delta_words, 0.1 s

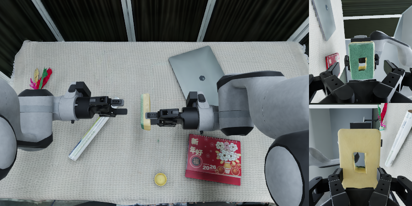R -15 684 201, -100 0 -2, 0 100 0, 59. L -104 686 242, 100 0 1, 0 -100 0, 85. Camera 872, 0 94 35, 100 0 0

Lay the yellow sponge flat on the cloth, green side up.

R near 1 tipaway 0 close 40 L right 2 tipaway 0
